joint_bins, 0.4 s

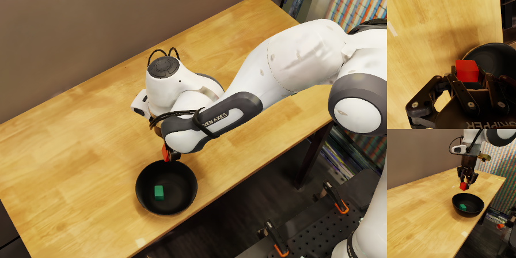R joints 9 18 20 -123 -10 140 -41, 498 271 118, -1 -1 -100, -97 23 1, 40. Camera -84 556 1181, 48 -29 -83, -52 -86 0

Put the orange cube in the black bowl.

139 120 130 110 128 139 160 2
